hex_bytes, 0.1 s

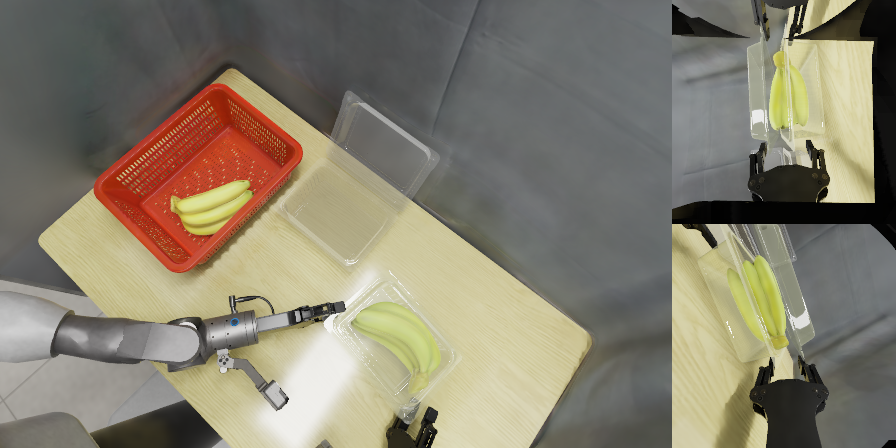R 145 679 -102, 51 4 86, 35 -92 -16, 43. L 0 666 61, 96 17 21, -16 99 -6, 72. Camera 747, 0 95 32, 100 0 0

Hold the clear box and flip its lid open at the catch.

7C78167E88008008006157C78017DF80080080000A
